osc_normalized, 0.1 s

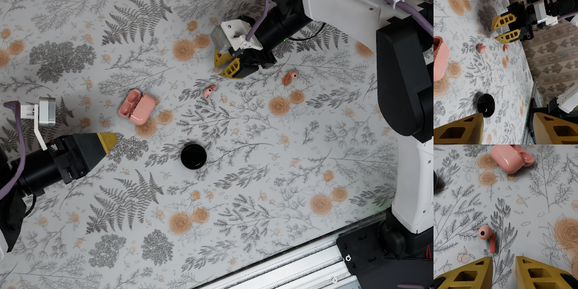R 400 -128 44, -7 81 -59, 99 11 3, 18. L 323 103 120, 16 -95 -27, -31 -30 90, 38. Camera 133 -6 762, 18 -8 -98, -36 -93 1

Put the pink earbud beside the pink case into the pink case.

[-0.001, 0.001, -0.005, -0.002, 0.013, -0.003, 0.61, 0.000, 0.000, 0.000, 0.000, 0.000, 0.000, 0.20]
